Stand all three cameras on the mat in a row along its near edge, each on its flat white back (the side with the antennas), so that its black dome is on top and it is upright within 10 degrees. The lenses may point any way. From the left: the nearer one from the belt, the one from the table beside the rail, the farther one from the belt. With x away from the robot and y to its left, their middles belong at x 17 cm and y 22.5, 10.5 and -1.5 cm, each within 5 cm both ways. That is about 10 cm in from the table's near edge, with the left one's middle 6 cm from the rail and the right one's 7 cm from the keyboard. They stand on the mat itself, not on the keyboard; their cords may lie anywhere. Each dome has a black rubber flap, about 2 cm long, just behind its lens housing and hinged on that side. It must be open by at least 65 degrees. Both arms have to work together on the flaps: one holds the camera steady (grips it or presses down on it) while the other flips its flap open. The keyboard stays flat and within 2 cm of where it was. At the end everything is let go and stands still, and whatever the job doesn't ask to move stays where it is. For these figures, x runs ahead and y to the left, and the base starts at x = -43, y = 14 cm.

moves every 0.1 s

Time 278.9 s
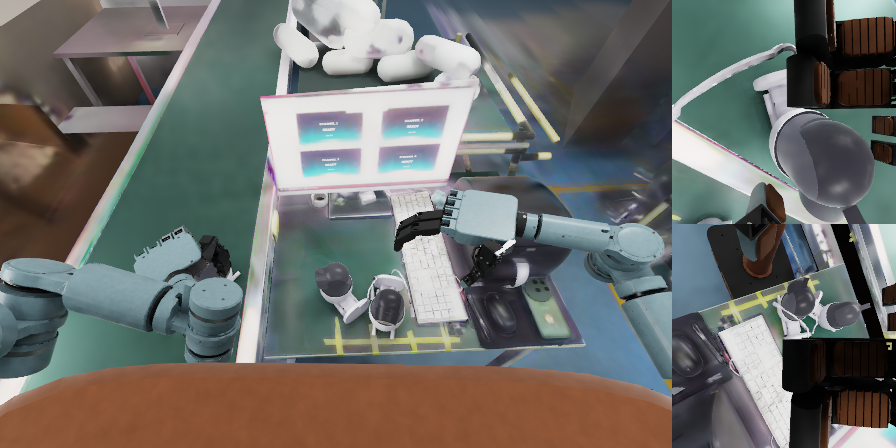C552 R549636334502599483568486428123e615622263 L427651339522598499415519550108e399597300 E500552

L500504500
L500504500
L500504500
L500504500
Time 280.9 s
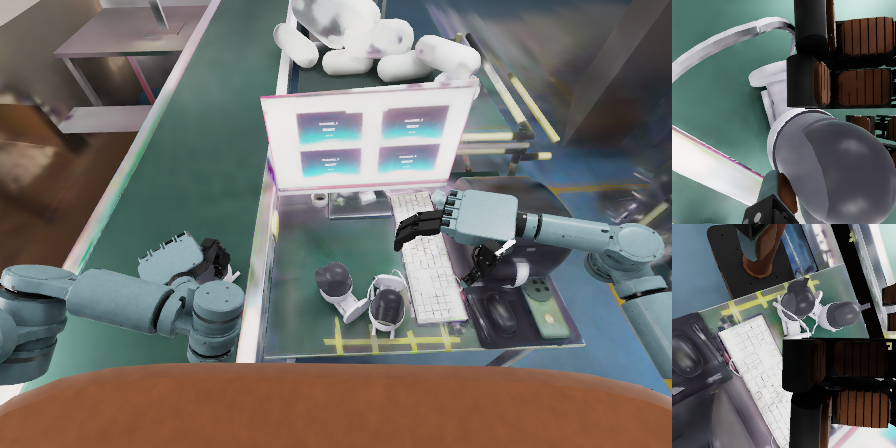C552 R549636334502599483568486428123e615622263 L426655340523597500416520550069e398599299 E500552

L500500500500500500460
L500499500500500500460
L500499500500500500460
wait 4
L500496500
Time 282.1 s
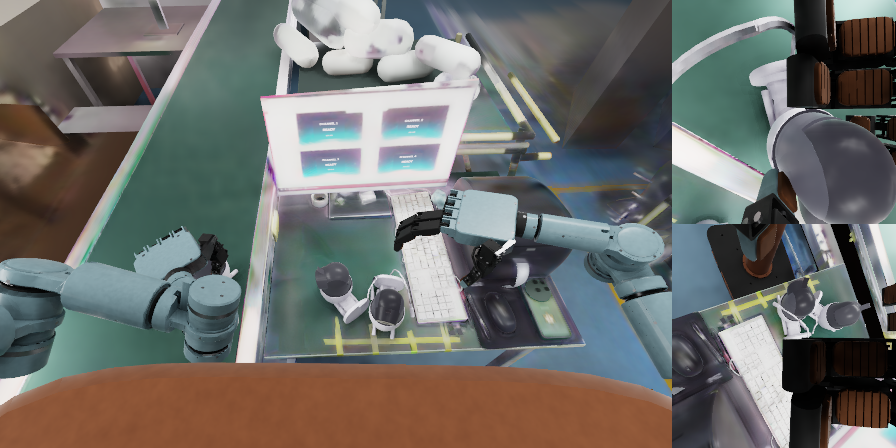C552 R549636334502599483568486428123e615622263 L426652340522598499415519550068e398597300 E500552

L500498500
hold
hold
L500494500500506500490
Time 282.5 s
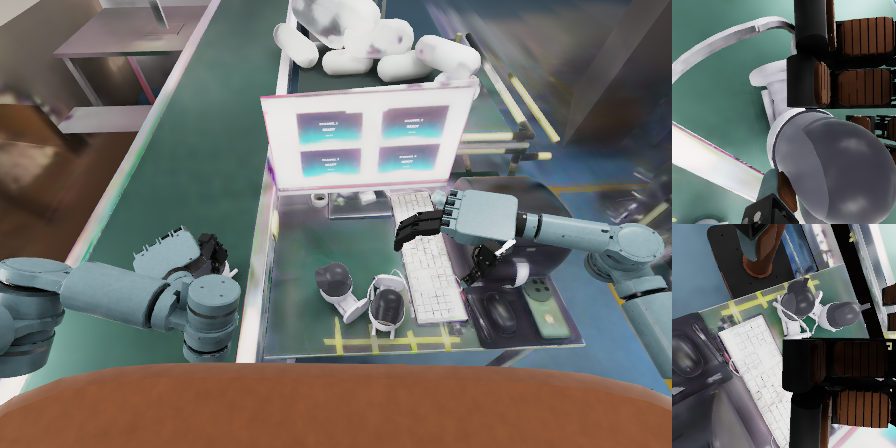C552 R549636334502599483568486428123e615622263 L426651340522598499415519550068e398597300 E500552

L500489500500513500490
L500490500500515500490
L501492500500515500490
L503494499500515500490
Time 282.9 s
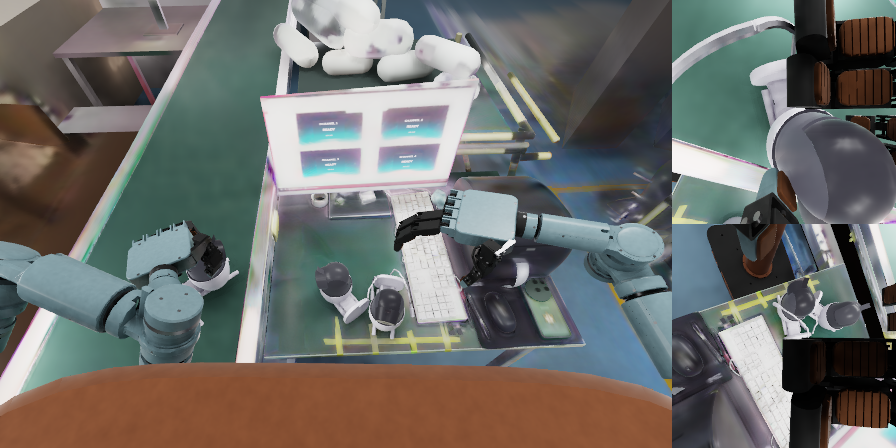C552 R549636334502599483568486428123e615622263 L427648339521597493430520568068e389590302 E500552

L504496499500515501490
L505498498500515501490
L505498498500515500490
L505499498500515501490
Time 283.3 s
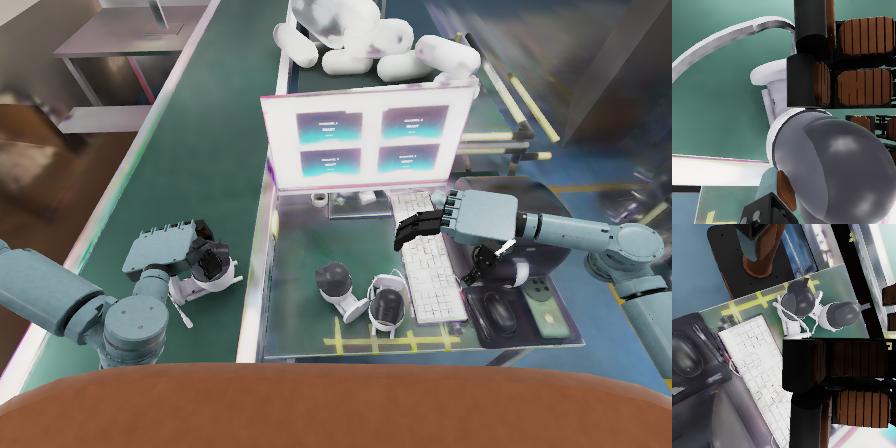C552 R549636334502599483568486428123e615622263 L430647338519598488447520583067e381584303 E500552

L505499498500515501490
L505499498500516500490
L505499499500516501490
L505499499500515501490
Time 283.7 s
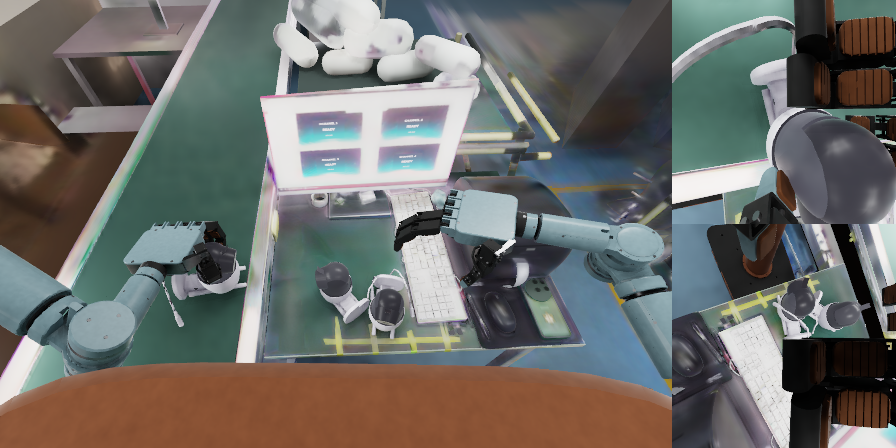C552 R549636334502599483568486428123e615622263 L433647337515598484469520593067e374577303 E500552

L505498499500515500490e480487494
L505498498500515501490e479488493
L505499498500514501490
L506499498500515501490
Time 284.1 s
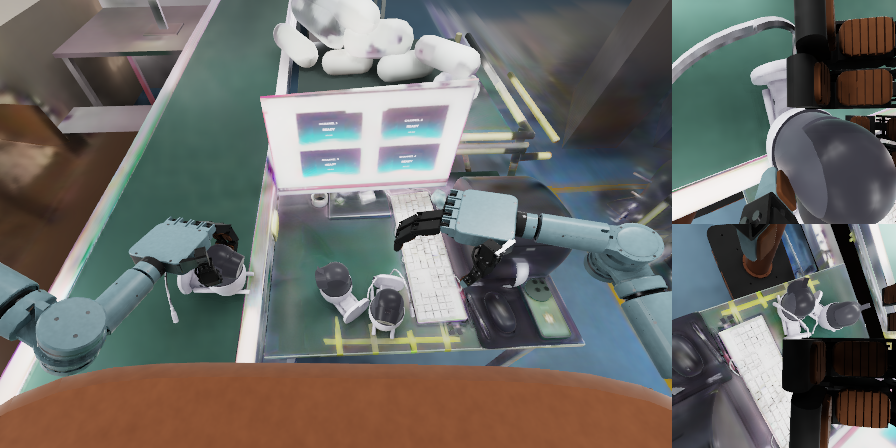C552 R549636334502599483568486428123e615622263 L436647336510597480491521597067e366572300 E500552

L506499499501515501490
L507499499501515500490e484490492
L507499498500515501490e483492490
L508500497500515501490
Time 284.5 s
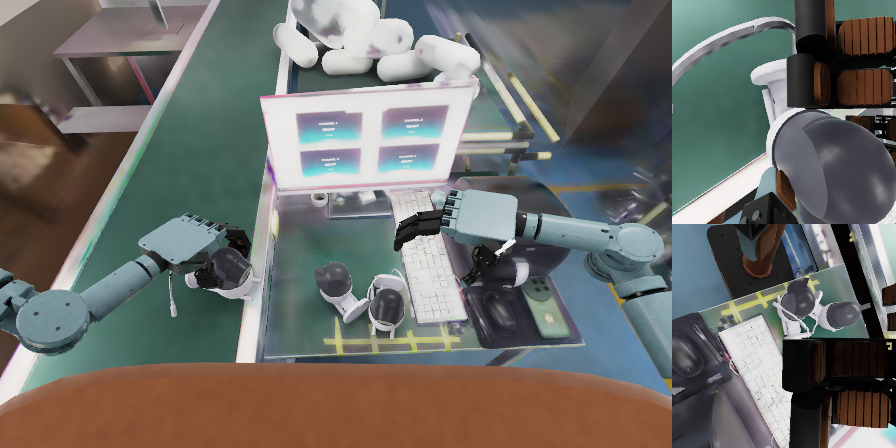C552 R549636334502599483568486428123e615622263 L440647334505598478514521597067e361567298 E500552

L510499497500515500490
L510499498500514501490
L511499498501513501490e493500495
L509499498501509500490e491505494
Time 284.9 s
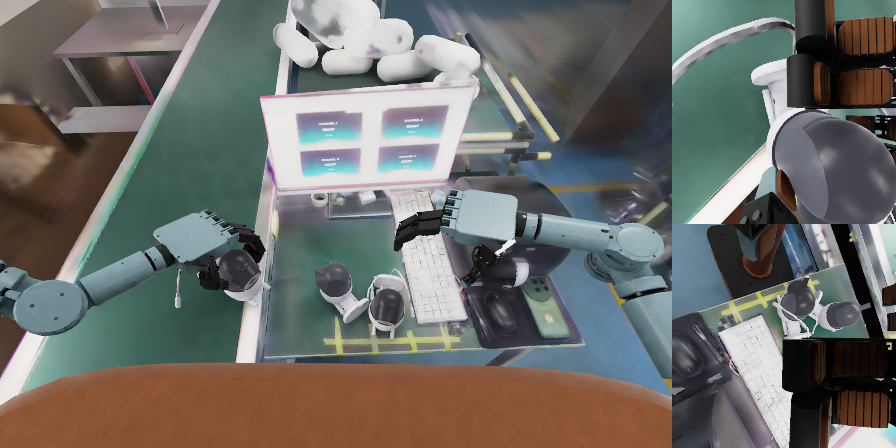C552 R549636334502599483568486428123e615622263 L445647333500598479533520592067e359565297 E500552

L508500497500506500490
L511499496500507501490
L513499496500508500490
L513499497500508500490e500506499
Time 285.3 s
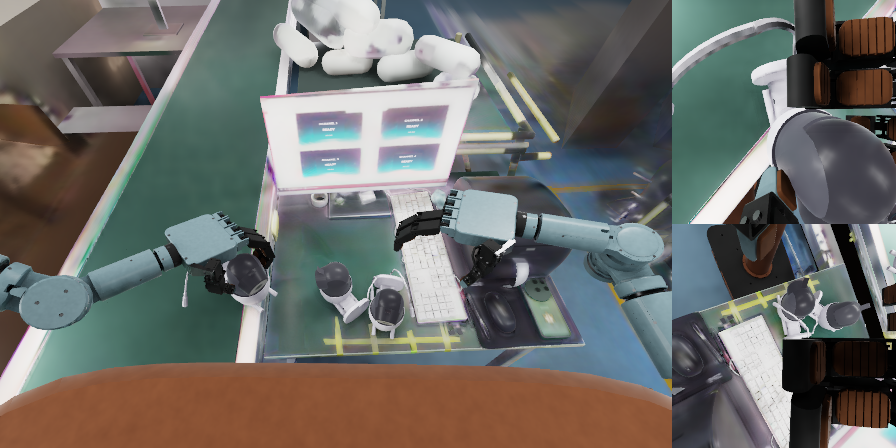C552 R549636334502599483568486428123e615622263 L449647331498598478542521588067e359565297 E500552

L513500496501507501490e500506499
L513500496500507500490
L514499496500508500490
L513499496501507500490
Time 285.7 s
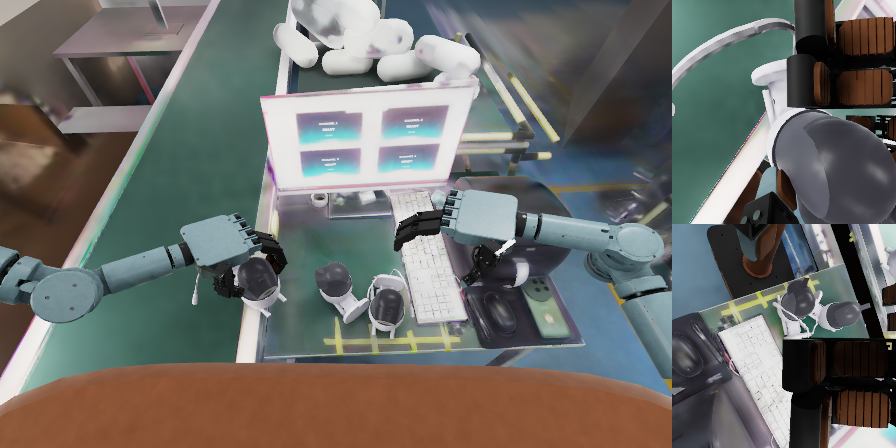C552 R549636334502599483568486428123e615622263 L455647329494598479553521582067e360567298 E500552

L509499497500504500490
L509500497500505500490
L512499497500507500490
L513499497501507500490
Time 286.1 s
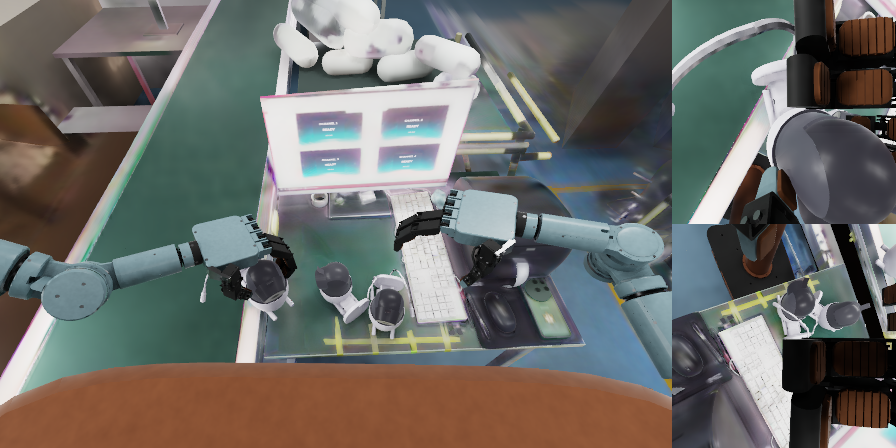C552 R549636334502599483568486428123e615622263 L459647328493598479559521578067e362567299 E500552

L513499496501507500490
L509499497500505500490
L509499497500505500490
L512500496500507500490
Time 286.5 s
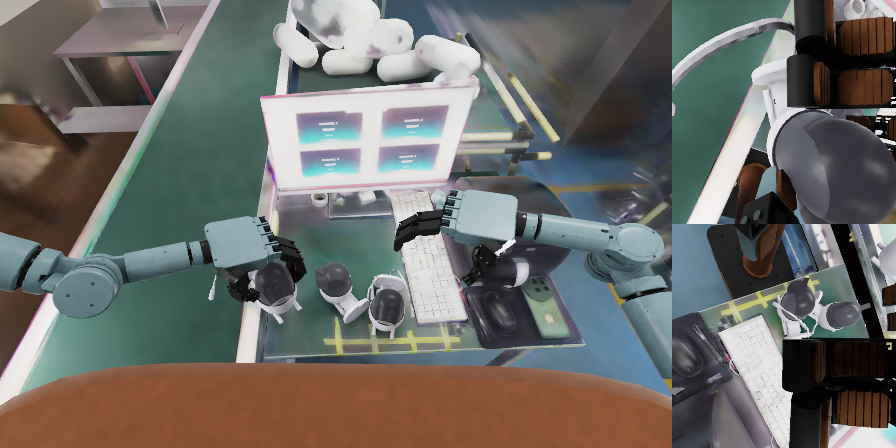C552 R549636334502599483568486428123e615622263 L464646326491598481567520571067e365568300 E500552

L513500497501507500490
L511500497501506501490
L510499497500505501490
L509499498500505500490
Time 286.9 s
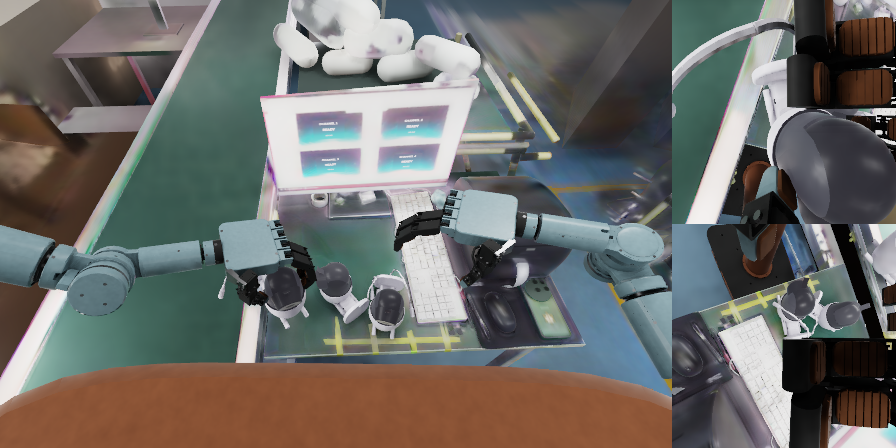C552 R549636334502599483568486428123e615622263 L469647324489598482573521565067e368570302 E500552

L508499498500504500490
L507500498501504500490e509497505
L507500498501504500490e509496505
L506500498501504500490
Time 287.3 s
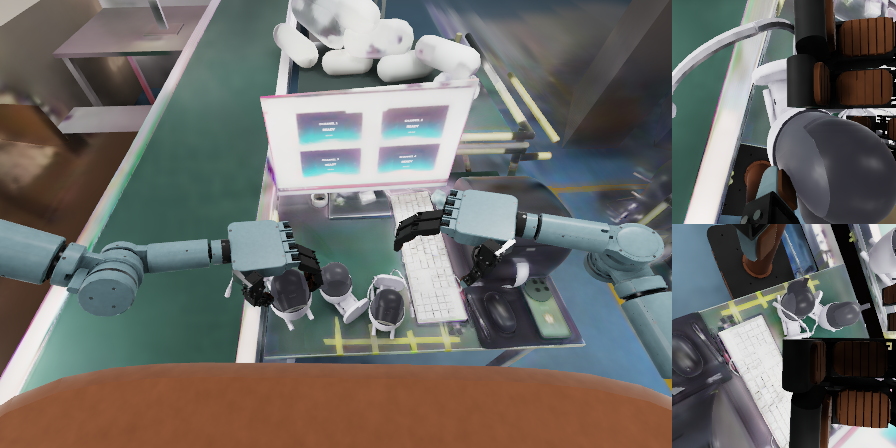C552 R549636334502599483568486428123e615622263 L472647323488598483577520561067e370569303 E500552

L506499498
L505500499500502500490
L504500499500503500490
L504500499
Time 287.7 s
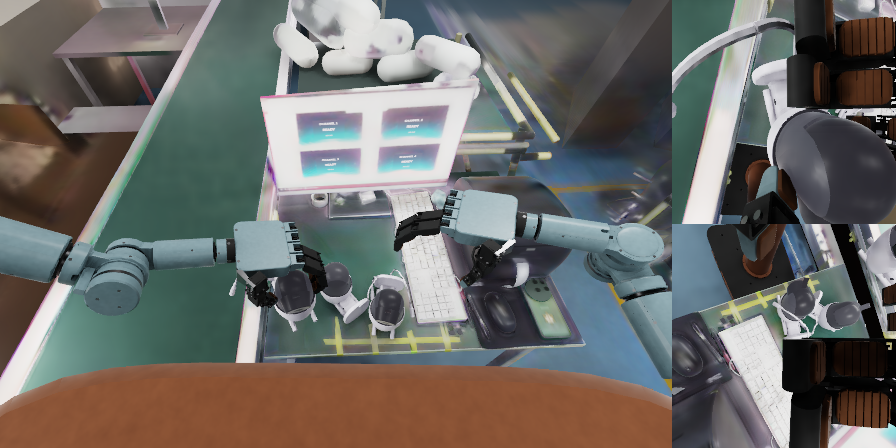C552 R549636334502599483568486428123e615622263 L474647323487598484579520558067e372570304 E500552

L504499499500502500490
L502499499
L500501500
L501502500
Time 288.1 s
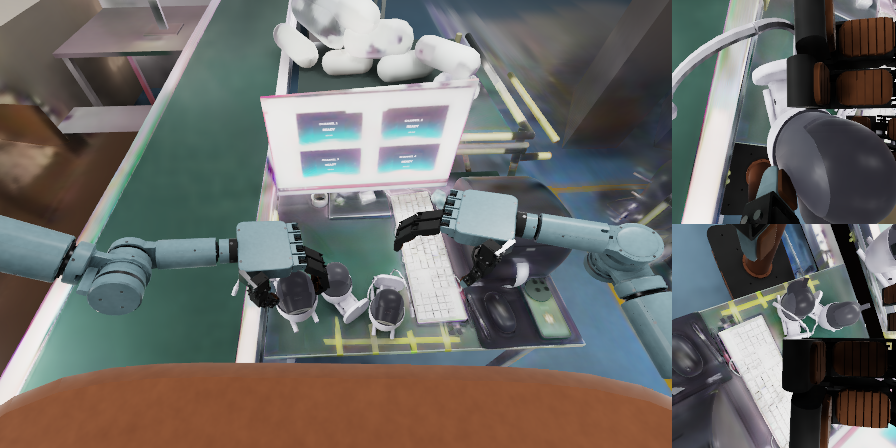C552 R549636334502599483568486428123e615622263 L475647322487598484580520557067e372570304 E500552

L502502500
L502502499500501500490
L501502500
L501502500
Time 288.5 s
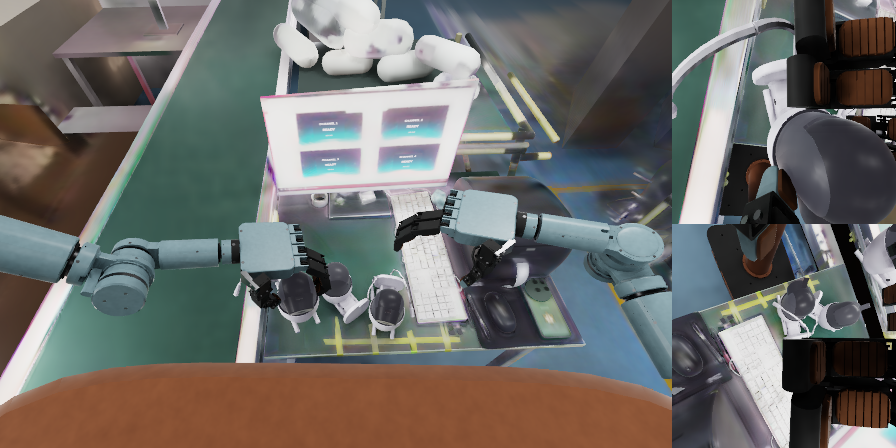C552 R549636334502599483568486428123e615622263 L475648322487598484580520556067e373571304 E500552

Le504497502
L501501499500501500490e504497502
L501502500
L501502500
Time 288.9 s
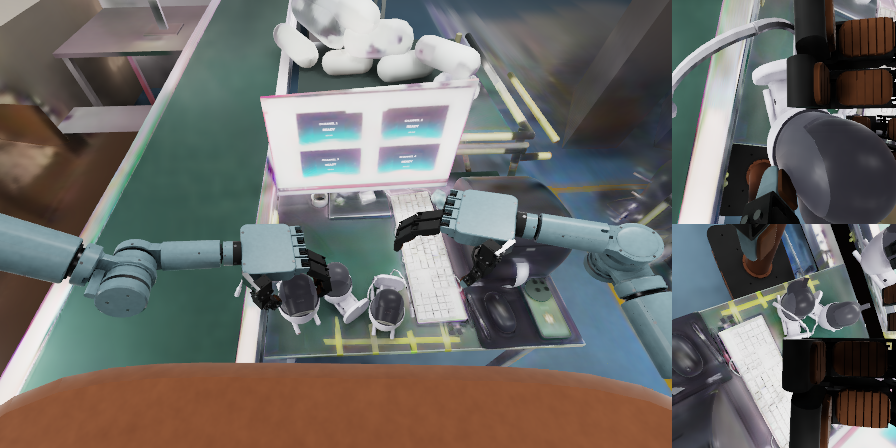C552 R549636334502599483568486428123e615622263 L476649322486598484581520555067e374571305 E500552

L501502500
L501502500500501500490
hold
hold
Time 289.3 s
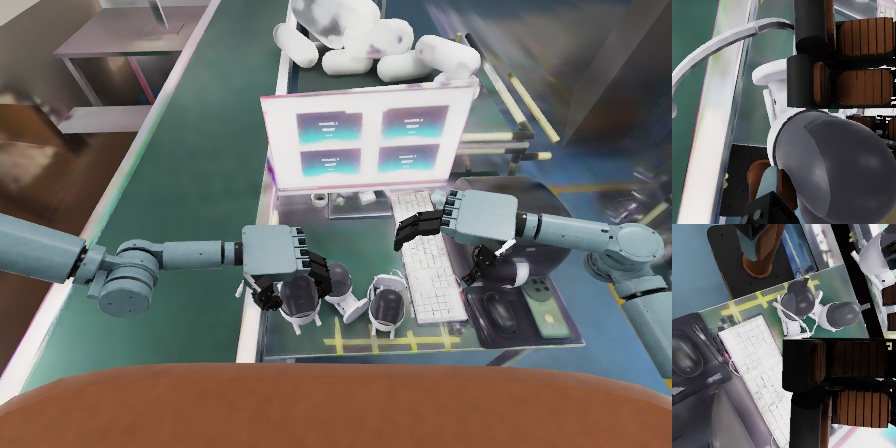C552 R549636334502599483568486428123e615622263 L476649322486598484581520555067e375571305 E500552

hold
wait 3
L499506500
L498511500501500501490
L498513500
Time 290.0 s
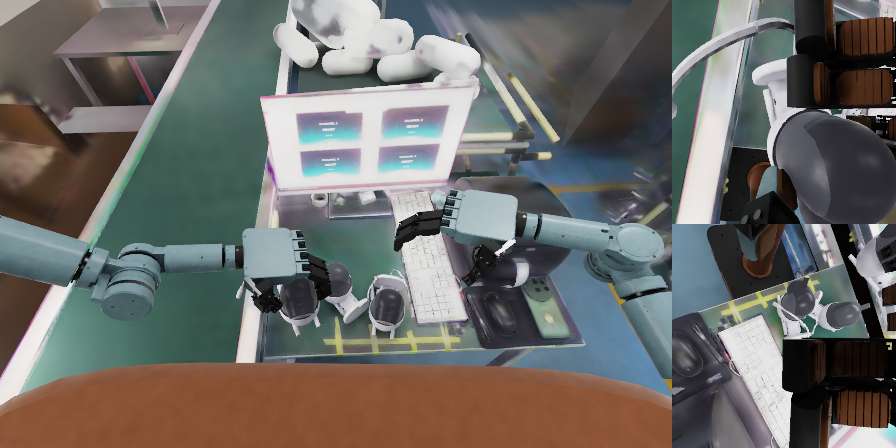C552 R549636334502599483568486428123e615622263 L476652322486598486581520555067e375573304 E500552

L499513500
L499514500
L500514500
L500510500
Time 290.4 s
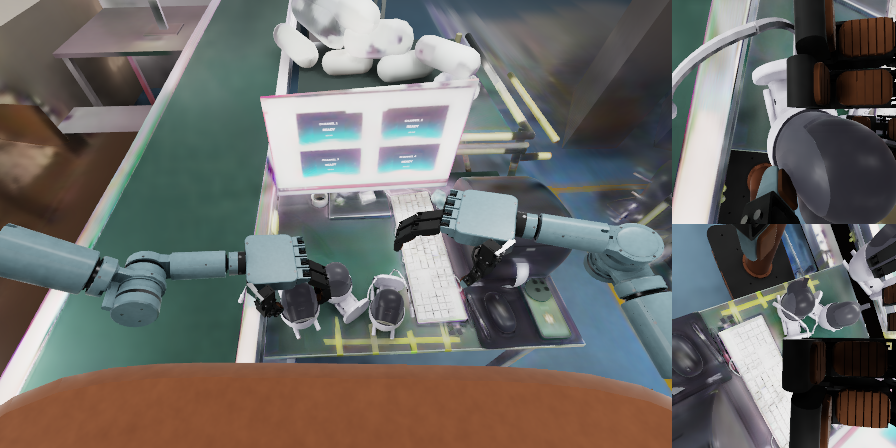C552 R549636334502599483568486428123e615622263 L475658322486598485581520555067e377577304 E500552

L500510500
L500512500
L500514499
L500510499
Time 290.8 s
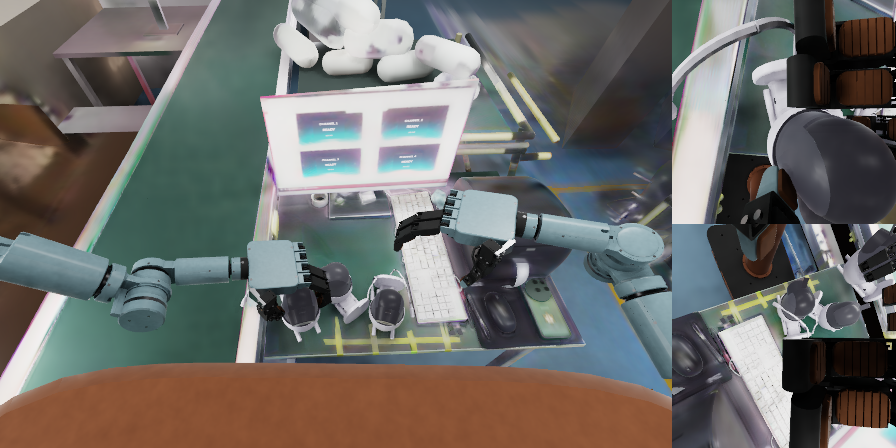C552 R549636334502599483568486428123e615622263 L475663322486598485581520555066e379581304 E500552

L500510499e507503501
L500512500e509504501
L500512500
L501510500
